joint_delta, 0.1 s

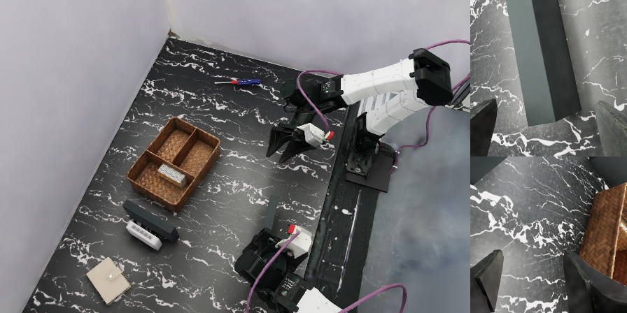R joints 11 67 32 -15 -63 -89, 246 -124 137, 14 92 -36, 76 14 64, 46. L joints -20 59 34 -30 49 73, 198 124 117, 10 -84 -53, -93 12 -36, 75. Camera 193 420 1166, 14 -44 -89, -95 -31 0

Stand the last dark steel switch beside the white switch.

R433455503459476589514 L396595567536385296501
